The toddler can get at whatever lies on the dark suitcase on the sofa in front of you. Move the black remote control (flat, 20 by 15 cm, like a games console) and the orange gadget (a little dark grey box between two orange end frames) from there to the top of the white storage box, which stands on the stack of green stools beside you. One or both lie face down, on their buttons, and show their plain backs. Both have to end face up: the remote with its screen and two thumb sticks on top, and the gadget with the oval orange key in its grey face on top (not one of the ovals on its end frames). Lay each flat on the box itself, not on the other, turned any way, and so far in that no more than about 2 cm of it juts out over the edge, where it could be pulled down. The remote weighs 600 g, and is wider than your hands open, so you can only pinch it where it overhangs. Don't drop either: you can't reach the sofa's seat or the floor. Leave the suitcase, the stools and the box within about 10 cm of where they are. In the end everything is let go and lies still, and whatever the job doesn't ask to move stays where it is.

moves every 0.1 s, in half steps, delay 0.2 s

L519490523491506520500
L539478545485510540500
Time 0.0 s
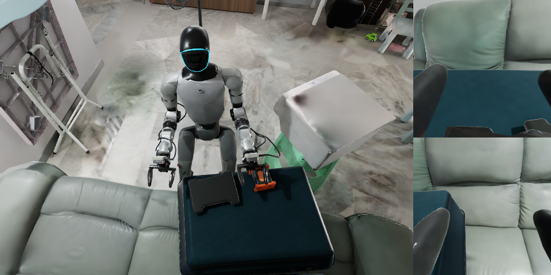C556 R449731342494509401400506507078e454729433 L545719338508504400401509492077e537720431

L546472555484514556500
L544472553488516560500
L546490561506512558500
L550502574518510557500
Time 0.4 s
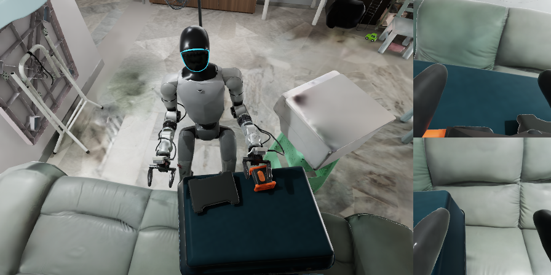C556 R449731342494509401400506507078e454729433 L550718346502501400401486498077e538720437

L538510571535500529500
L526514567546492501500
L510520552551490478500
L501526542553490470500
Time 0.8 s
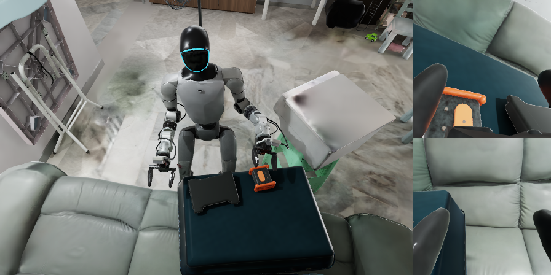C556 R449731342494509401400506507078e454729433 L559720358499516401408462495077e543719444

L493532528553494468500
L485536522555496466500
L484546509555500472500
L484554499553504478500
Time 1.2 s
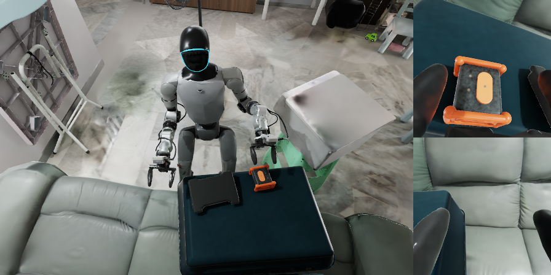C556 R449731342494509401400506507078e454729433 L559724364510544411403483481077e547718443

L492544502536504489500
L502530508520500495500
L506512508508498498500
L506504502
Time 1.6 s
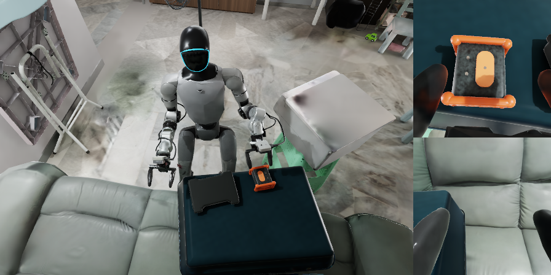C556 R449731342494509401400506507078e454729433 L555730364514563424402499481077e547716433

L504502502
L504502500
hold
hold
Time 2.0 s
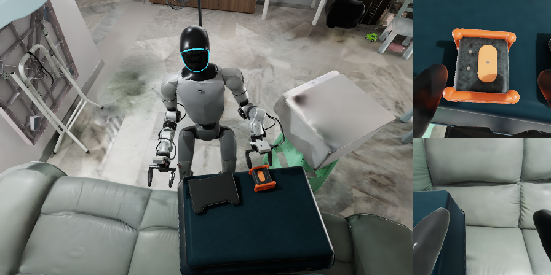C556 R449731342494509401400506507078e454729433 L556731364515565426402500480077e547716433

hold
hold
L511514476494502498500
L519528457490504496500
L519528461492502494500
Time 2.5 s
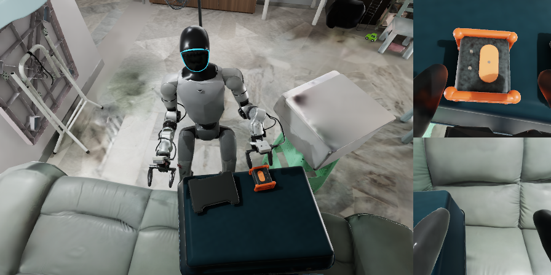C556 R449731342494509401400506507078e454729433 L556732364515565425402500480077e547716433

L511532468496502496500
L509532474
L511532476
L509520484
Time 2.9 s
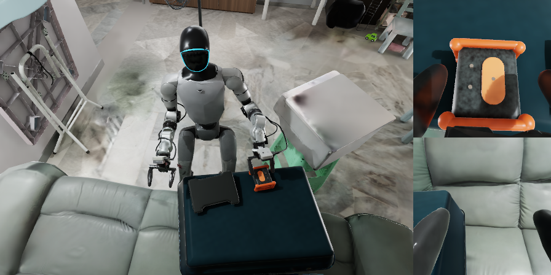C556 R449731342494509401400506507078e454729433 L558737358514562423402500482077e550715433

L506516488
L506514488
L506514488
L504512490
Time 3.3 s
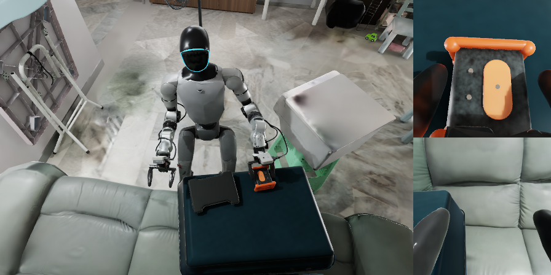C556 R449731342494509401400506507078e454729433 L559741355514562423402501482077e550714432

L504512490
L504512490
L502512490
L500508492
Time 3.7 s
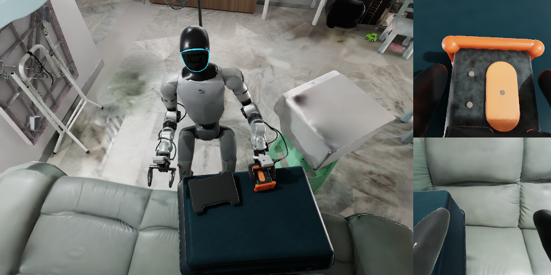C556 R449731342494509401400506507078e454729433 L560744353515562423402501482077e550714431

L500502496
L500500498498500498460
L498498498498500498460
L500498498498500498460
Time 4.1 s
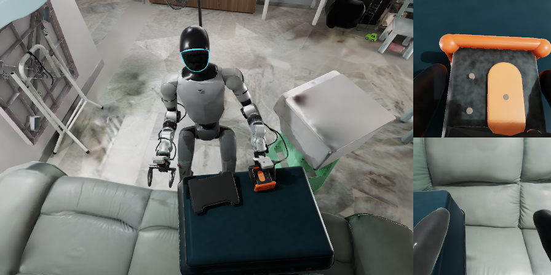C556 R449731342494509401400506507078e454729433 L560745352515562423402501482074e549714430

L500498498498500498460
L500498498498500498460
hold
hold
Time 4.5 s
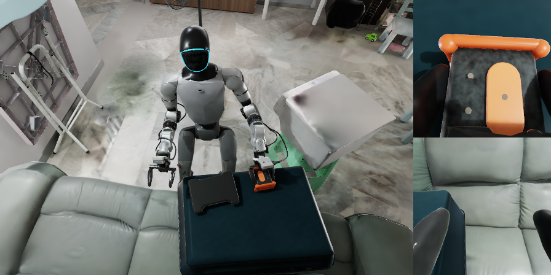C556 R449731342494509401400506507078e454729433 L560745352515562423402501482070e549714430

hold
hold
L520456509490496500490
L539412517482494501490
L565388532466482503490
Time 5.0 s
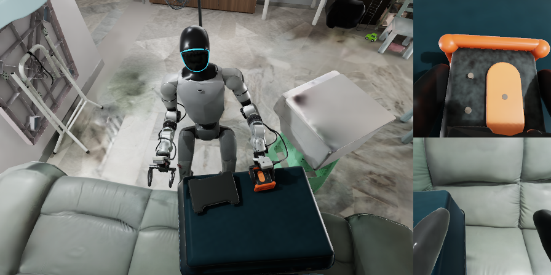C556 R449731342494509401400506507078e454729433 L560745352516561422402502482070e549715432

L579386541454474503490
L586402559448468500490
L588402565444466498490
L586406573446464496490
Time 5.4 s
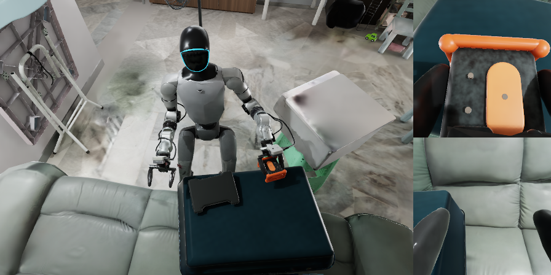C556 R449731342494509401400506507078e454729433 L572732360526549417405498470070e551715440

L585410581450464492490
L583418591460462491490
L581424597466462491490
L577430600478460493490
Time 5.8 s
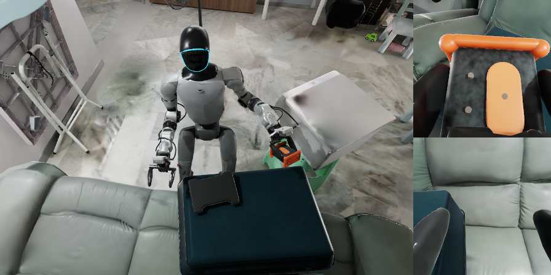C556 R449731342494509401400506507078e454729433 L587720375546526415414490450070e547717452

L577436606486456496490
L572444612498454500490
L570456618508452506490
L566462620516450513490
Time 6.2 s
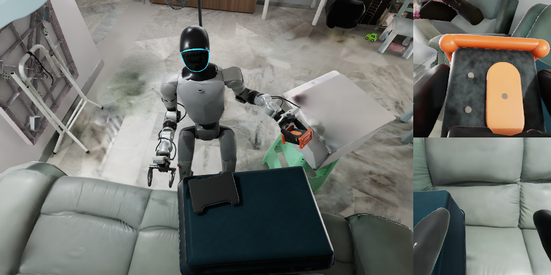C556 R449731342494509401400506507078e454729433 L601710393568516428430487430070e544716459

L564462622519450517490
L560470624523452523490
L560476626523452529490
L558486630523452537490
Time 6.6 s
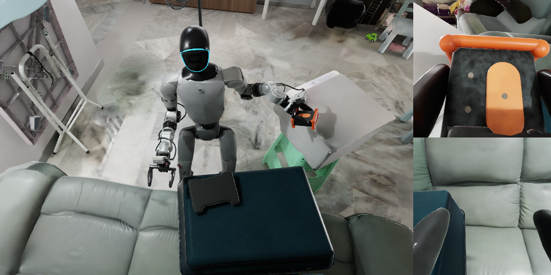C556 R449731342494509401400506507078e454729433 L612705411584525451452490413070e548713461

L554490632519452539490
L552498630515456538490
L552504630511458538490e531416539
L549516604505462528490e519434535
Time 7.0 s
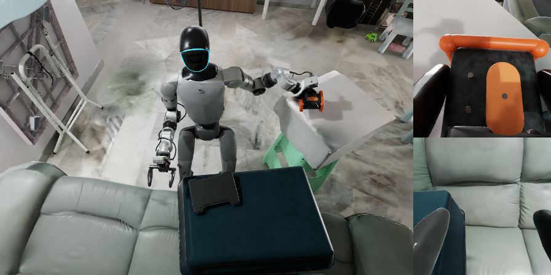C556 R449731342494509401400506507078e454729433 L624701436587548487486499401070e560702462

L546526577499466518490
L529518537498482506490
L515500522502490500490
L506490506
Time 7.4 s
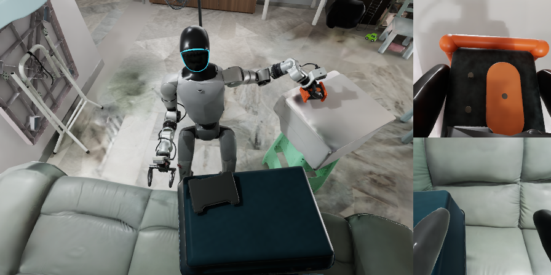C556 R449731342494509401400506507078e454729433 L631705453578563507508501400070e563693466

L504488504
L504488504
L504488502
L502488502
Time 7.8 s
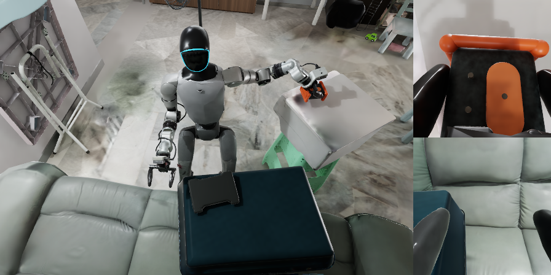C556 R449731342494509401400506507078e454729433 L632706455577563509510501401070e564692466

L502492502
L500494502
hold
hold
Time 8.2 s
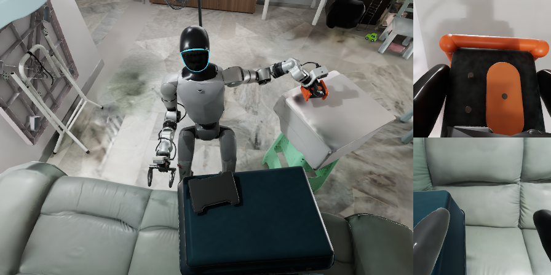C556 R449731342494509401400506507078e454729433 L633705455578562509510502401070e564691466

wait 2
L506522500
L510538502
L512544504
L508540508
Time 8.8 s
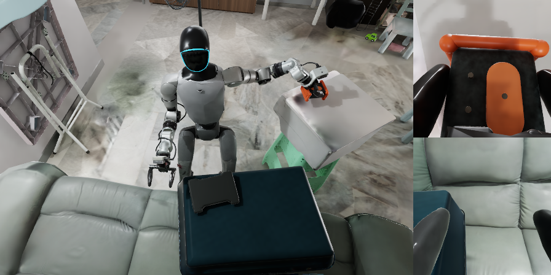C556 R449731342494509401400506507078e454729433 L633706455578562508509501400070e564692466

L506534506
L506532506
L506528504
L504518504
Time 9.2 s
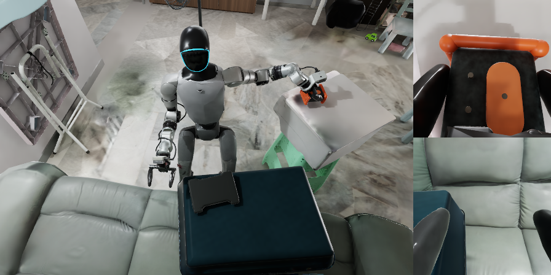C556 R449731342494509401400506507078e454729433 L634712455578562508509502400070e562694467

L502516504
L500518504
L500522504
L500522502
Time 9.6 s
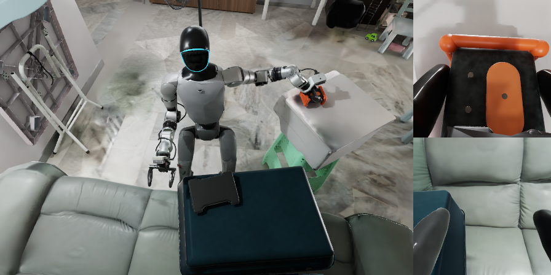C556 R449731342494509401400506507078e454729433 L635715455578562508509502400070e562695467

L502514500
L502508502
L500506502
L500506502502498500514
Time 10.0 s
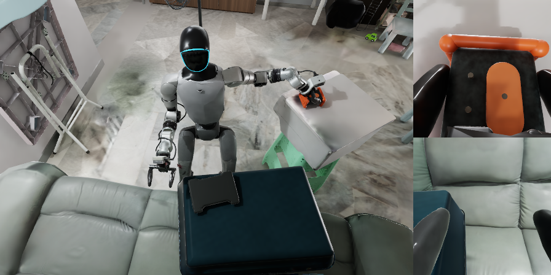C556 R449731342494509401400506507078e454729433 L635717456578562509510502400070e561696467

L500506504502498500509
L500506504502498500507
L496508502
L496508502
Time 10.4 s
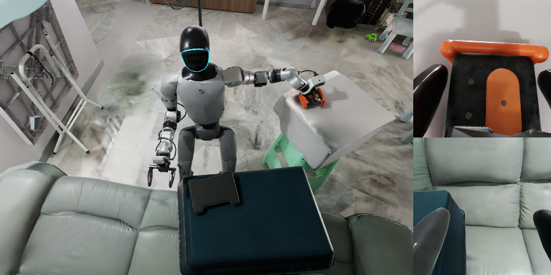C556 R449731342494509401400506507078e454729433 L635717455579561509510501401077e561696467

L496506502
L498504502
hold
hold
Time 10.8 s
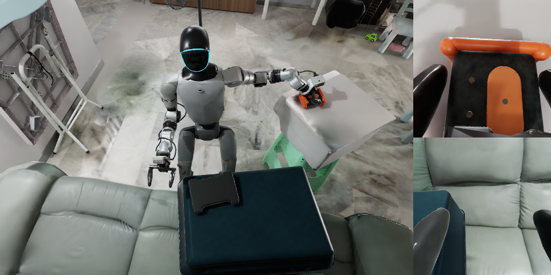C556 R449731342494509401400506507078e454729433 L635718456578562509510502401077e561697467

hold
R512494514502492514500 L478468497
R521490529501482528500 L458434495
R535486535499476538500 L463426455496514494500
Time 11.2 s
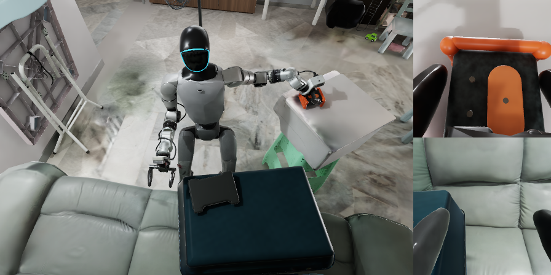C556 R449732342494510401400505506078e453729434 L635717456578562510511503401077e561697467

R541486535497474540500 L481438419498528488500
R543490533497476540500 L496464382495544478500
R541492531497476540500 L500488360491554474500
R541494529495476538500 L491502354483558469500
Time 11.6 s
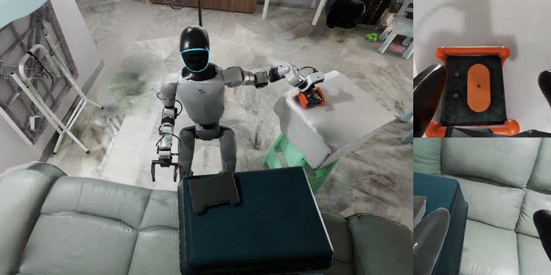C556 R454731349506510401402484493078e449729439 L630707448581558503502502400077e561697465

R541496529495476540500 L481508353481560469500
R539496527491476540500 L461508357473560473500
R539496527491476540500 L448508360467560477500
R539500525491476540500 L432508370460558485500
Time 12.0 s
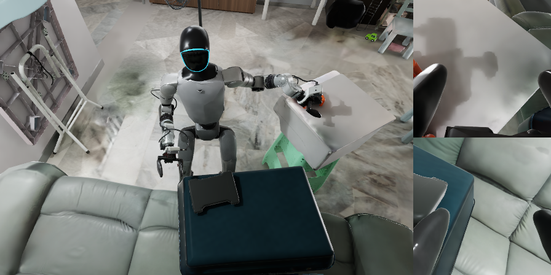C556 R461731354518511402410462479078e444728443 L628709423584544469468494406077e559702464

R537500525491478540500 L422508375456556491500
R537502523489478540500 L412508387454554503500
R535504523489478540500 L405508395452552512500
R535506521487478540500 L399510407453548523500
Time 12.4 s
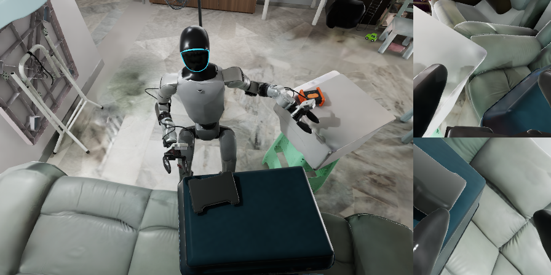C556 R468732358530512405426441469078e439727445 L616712401570527434438477425077e553709462

R535506521487478540500 L397512415455546531500
R535506517487478540500 L392512425459544539500
R534508515487480540500 L390512430461544545500
R536510513485480540500 L386512436464544549500
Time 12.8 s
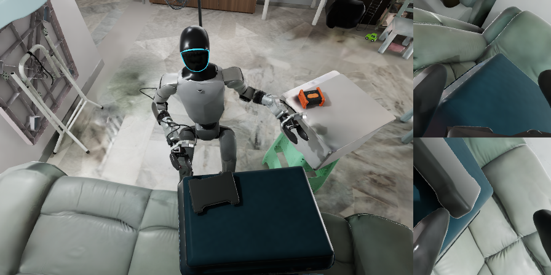C556 R474733362539514409444425465078e436725445 L601715387548516414426455450077e548714459

R534514513485480540500 L382514438468544553500
R534518509485480540500 L378512444474544555500
R532520507483480539500 L374512450476546557500
R532524501483480537500 L367510454480546557500
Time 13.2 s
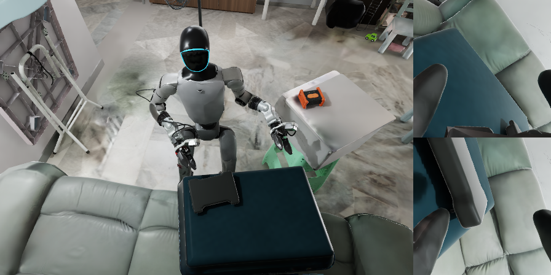C556 R482734365549516414470411466078e434724442 L580719375520507402436425482077e543718455

R528526497483480537500 L363510458482548559500
R522526489485484532500 L383504468484544550500
R518526485485490528500 L407500477487540540500
R508518488491496518500 L442496486491524524500
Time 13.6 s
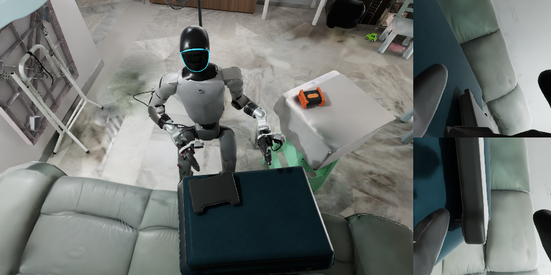C556 R488738365556519420495404473078e434724438 L559723368493500400462408503077e540720451

R500508494496500508500 L468492491494514514500
R494500496 L484486495494506508500
R492498494 L486486496494504506500
R492498494 L488484494492504506500
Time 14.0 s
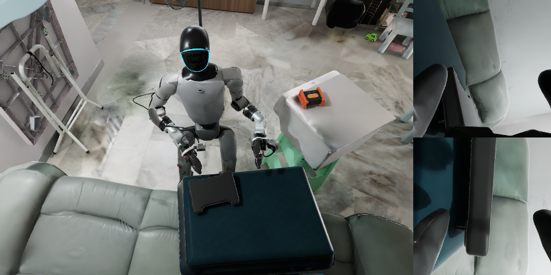C556 R491741364558521421504403478078e435724435 L551724366482496402474404508077e539720449

R492498494 L490484494494504506500
R492498494 L492488496494502504500
R494498494 L496494498
R496498496 L498498498
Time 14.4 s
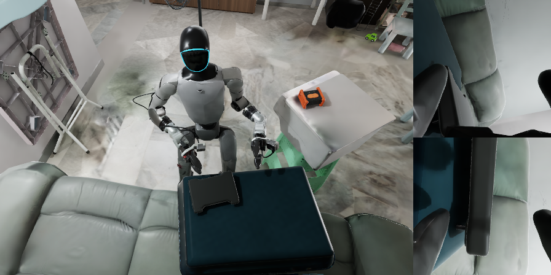C556 R491741364558521421505403478078e435724435 L550723366481494402476404511077e539720449

L498498500
hold
hold
hold
